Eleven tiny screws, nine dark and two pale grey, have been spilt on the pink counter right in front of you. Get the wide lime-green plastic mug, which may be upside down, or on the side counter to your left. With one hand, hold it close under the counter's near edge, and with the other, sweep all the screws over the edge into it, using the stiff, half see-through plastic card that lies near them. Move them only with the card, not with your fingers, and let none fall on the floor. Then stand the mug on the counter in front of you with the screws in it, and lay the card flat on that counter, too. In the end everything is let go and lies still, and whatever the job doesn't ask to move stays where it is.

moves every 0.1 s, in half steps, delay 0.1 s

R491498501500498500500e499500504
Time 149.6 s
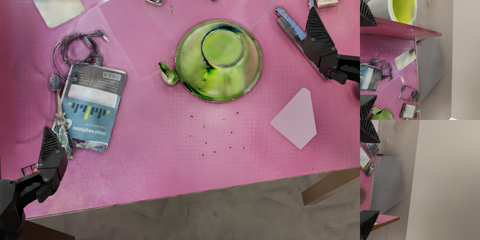C576 R551685343468523592594500533108e584718223 L440692297496557582600499506108e404698188

R467494503502490501500e497500514
R432490507501480503500e496500530
R397484508501472503500e494498547
R366476501504462501500e491496561
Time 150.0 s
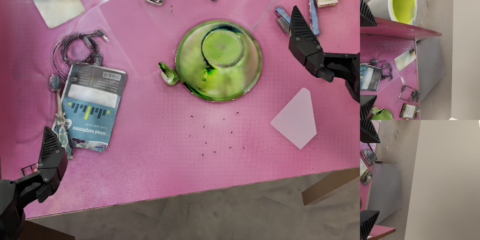C576 R538683344457522587590501544108e583718229 L440692297496557582600499506108e404698188

R340474490504454499500e490492569
R323474477505448498500e488486581
R310476460506442494500e487478589
R308484442507438487500e485470596
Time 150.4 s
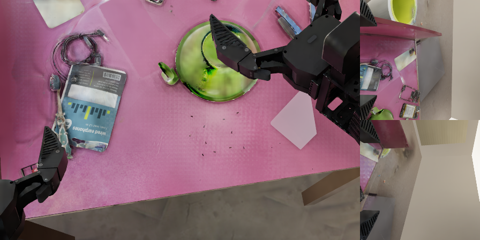C576 R503678339428521566567499574108e581715244 L440692297496557582600499506108e404698188

R315498423507436479500e484460603
R332518412508438473500e486450603
R355542406506440464500e487440602
R384566408507442458500e488432600
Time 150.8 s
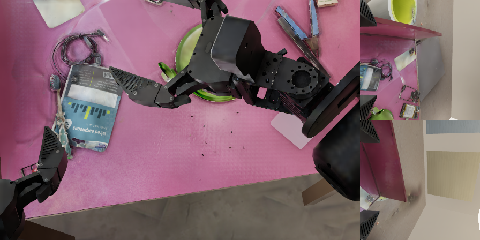C576 R467683320411535529526487596108e578706264 L440692297496557582600499506108e404698188

R422588421506448453500e490424592
R461608443504456446500e495418585
R497616467506464443500e495412579
R534618495506472441500e500408570
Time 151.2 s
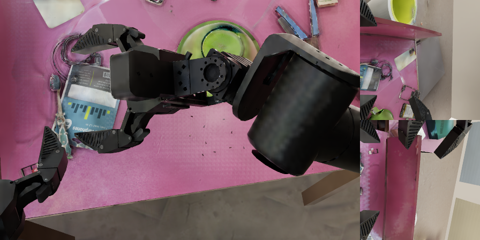C576 R457701307421561503490483598108e577692279 L440692297496557582600499506108e404698188

R568614524504482440500e504408559
R593600550504490440500e507408551
R613582570504498442500e509408541
R625562583504504446500e511412534
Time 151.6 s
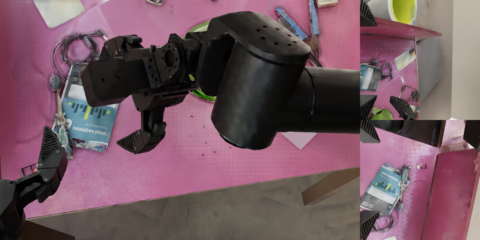C576 R474725312458591495471492595108e578673291 L440692297496557582600499506108e404698188

R632540590504510453500e515420524
R630522589504512459500e515426518
R622506582505514463500e514434514
R607496568504514470500e512444508
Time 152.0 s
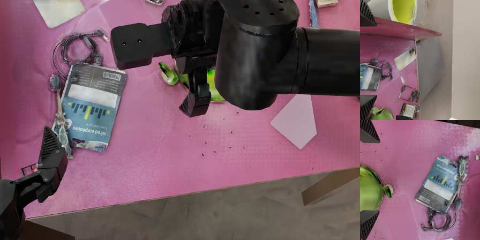C576 R500732329488599498476499597108e580658296 L440692297496557582600499506108e404698188

R588490557504514478500e511456506
R567490543502512484500e509468503
R540492525501506490500e506480502
R517496511e504492501
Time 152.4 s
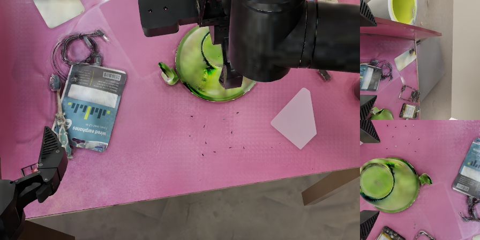C576 R514730337500600500483500599108e581651297 L440692297496557582600499506108e404698188

R507498505
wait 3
R502504501
R501508503
R501516504
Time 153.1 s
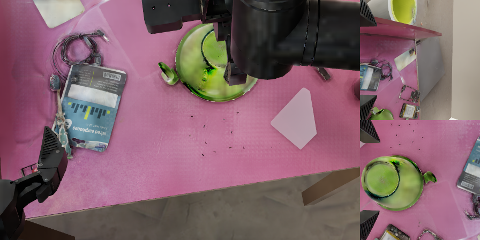C576 R514730337500600500483500599108e582651297 L440692297496557582600499506108e404698188

R500522506
R498528506
R498528506
R499528504
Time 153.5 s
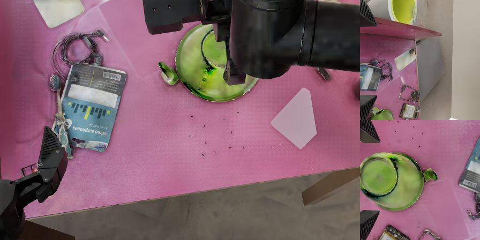C576 R514735339500600500484500599108e581653297 L440692297496557582600499506108e404698188

R497528503
R498528499
R498528499
R498524499
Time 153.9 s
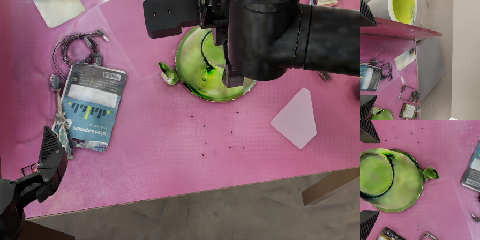C576 R514740339500600500484500599108e580656296 L440692297496557582600499506108e404698188

R500520500
R500512500500500500472
R500506500500500500472
R498502499500500500476
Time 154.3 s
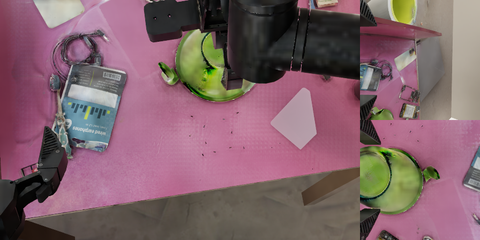C576 R514742339500600500484500599101e580657296 L440692297496557582600499506108e404698188

R498500499500500500480
R498498499500500500479
R498496499500500500479
R498480499
R499464497
R500454500
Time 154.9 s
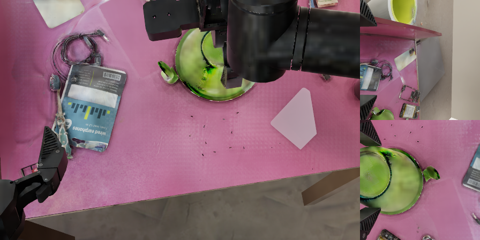C576 R514739339500600500484500599101e580655296 L440692297496557582600499506108e404698188

R501450503
R499464502
R499478502
R501490498
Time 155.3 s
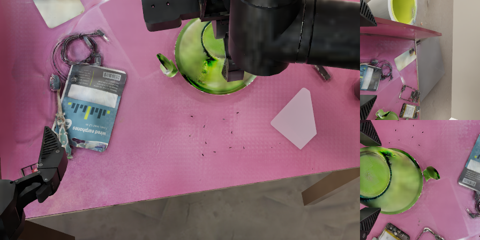C576 R514732339500600500483500599101e581652297 L440692297496557582600499506108e404698188

R500496500
hold
hold
L504502501499500497500e500500500
L515510501498504493500e503502499
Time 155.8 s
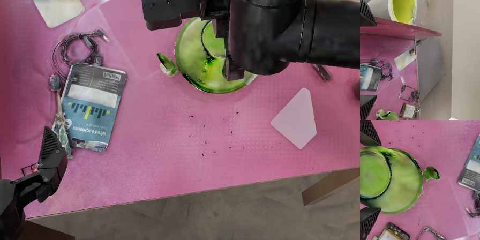C576 R514732340500600500484500599101e581651297 L440693297497557582600498506108e404699188

L527520501495506485500e508506496
L538530501491508478500e510508495
L554536502490512469500e513510492
L565540502488512462500e517514489
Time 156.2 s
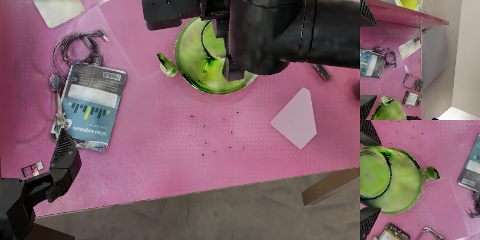C576 R514732339500600500484500599101e581651297 L449697297512560579598483499108e406700186

L575540499486514457500e519514490
L582538497486514450500e521516488
L586532497485514446500e524518485
L589528496485512441500e527518484
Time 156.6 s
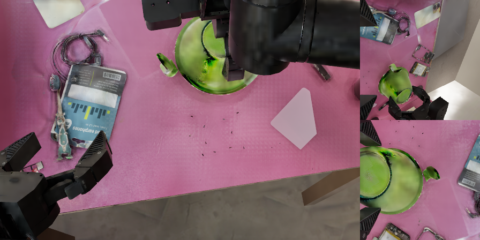C576 R514732339500600500484500599101e581651297 L467703297541557571586449491108e411703183

L586522497486510438500e530518481
L582518497487510436500e533518480
L575512499488506434500e535518479
L563508501488502434500e538516476
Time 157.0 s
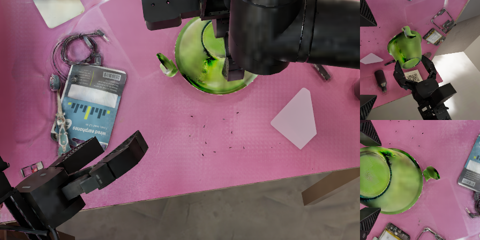C576 R514732339500600500484500599101e581651297 L484704297569535563551415491108e417707179

L554508502489498435500e539514474
L543508505491494435500e540512472
L533516501491492435500e542510471
L521522501490488439500e542508471
